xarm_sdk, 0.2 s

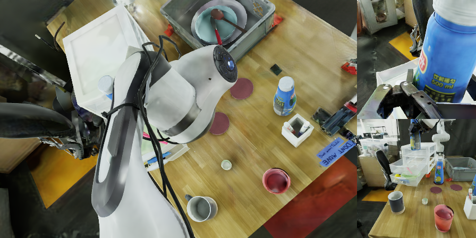R 682 172 399, 0 86 -51, 100 -1 -3, 66. Camera 467 -203 979, 26 35 -90, 11 -94 -33
arm.set_servo_cartesian([681.9, 172.2, 399.0, -176.6, -59.4, 86.3])
arm.set_gripper_position(675)

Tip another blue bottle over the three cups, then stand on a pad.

arm.set_servo_cartesian([608.2, 129.9, 372.3, -179.6, -60.8, 108.1])
arm.set_gripper_position(268)
